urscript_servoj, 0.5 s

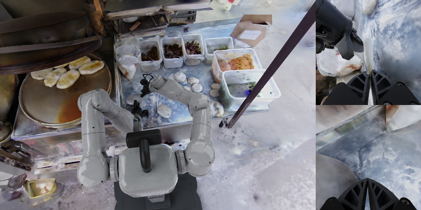R joints -13 -71 -12 -56 76 30 14, 608 13 38, 40 49 -77, 78 -63 0, 0. L joints -17 -88 64 -113 -93 25 70, 493 53 81, 90 -8 -42, -42 4 -91, 5. Camera -176 -39 1180, 50 -3 -87, -11 -99 -3
servoj([-0.2315, -1.2327, -0.2049, -0.9781, 1.3341, 0.5227, 0.2387]) # right
rq_move(255) # right
servoj([-0.2980, -1.5417, 1.1166, -1.9660, -1.6210, 0.4390, 1.2224]) # left
rq_move(242) # left

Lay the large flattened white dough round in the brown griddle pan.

servoj([-0.2056, -1.2062, -0.2014, -0.9907, 1.3340, 0.5312, 0.2586]) # right
servoj([-0.3033, -1.5374, 1.1074, -1.9785, -1.6351, 0.4405, 1.2437]) # left
rq_move(255) # left
